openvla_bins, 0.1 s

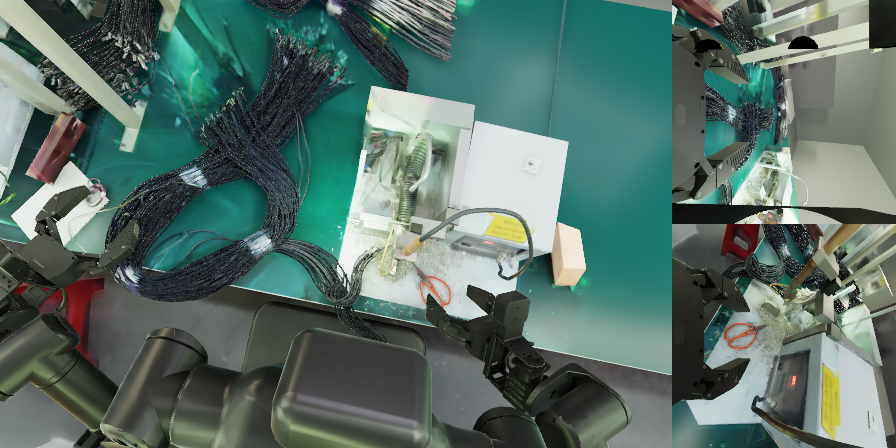R 235 146 916, -32 -41 86, 95 -15 29, 91. L -395 -44 788, 54 -73 42, 83 55 -10, 108. Camera 992, 0 -20 -98

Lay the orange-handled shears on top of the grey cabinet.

125 126 129 128 133 129 216 128 128 128 128 128 128 254
